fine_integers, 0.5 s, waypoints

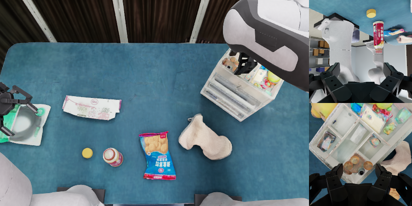R 470 -252 264, -4 0 -100, -99 -12 4, 63. L 244 401 212, -54 -77 -34, 82 -57 -1, 85. Camera 93 8 854, 35 -1 -94, 5 -100 3
47014,-25153,26410,23261,-20687,-438,6346,24419,40135,21178,19596,10272,-13857,8471

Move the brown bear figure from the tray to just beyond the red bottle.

47045,-25241,25176,23245,-20686,-384,6342,24414,40129,21198,19598,10277,-13837,8500
